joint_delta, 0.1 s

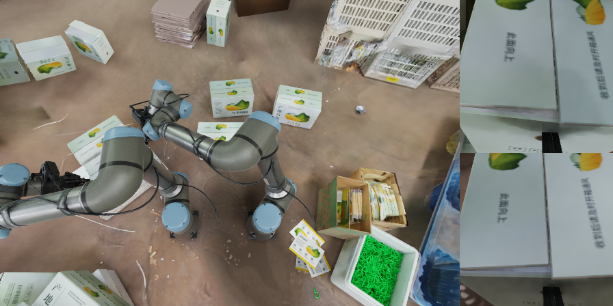R joints -34 -115 -81 -68 130 -74, 345 384 255, -49 45 -74, 73 68 -7, 0. L joints 9 -99 -91 -118 74 147, 144 596 256, 37 -57 -73, -72 -68 17, 0. Camera -175 -43 1151, 46 1 -89, 1 -100 0

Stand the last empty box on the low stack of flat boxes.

R503495504500501499499 L502499499501500501501
